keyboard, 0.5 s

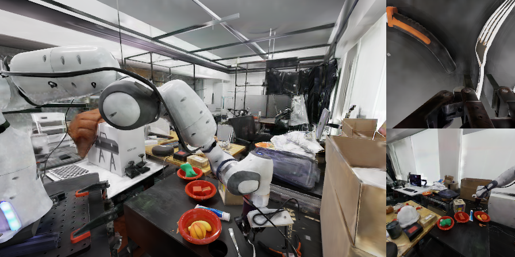R 218 536 500, -2 100 1, -100 -2 -10, 20. Camera 558, 0 20 98, 100 0 0

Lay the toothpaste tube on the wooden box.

> a20 r36 w33 i2 q17 j4 z28
